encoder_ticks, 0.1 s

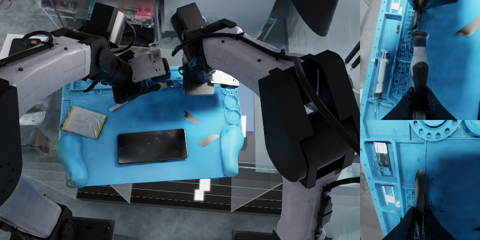R joints 30 119 83 -42 3 112, 377 -23 28, 21 5 -98, -97 -12 -21, 13. L joints -12 98 59 -32 22 57, 336 93 62, 20 -44 -88, -95 -31 -6, 13. Camera 1 0 702, 38 1 -93, 8 -100 2
2389,3399,2990,1570,2084,3321,13,1915,3168,2721,1681,2302,2691,13

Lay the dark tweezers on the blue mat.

2398,3320,2890,1586,2080,3319,0,1869,3121,2614,1763,2278,2666,0
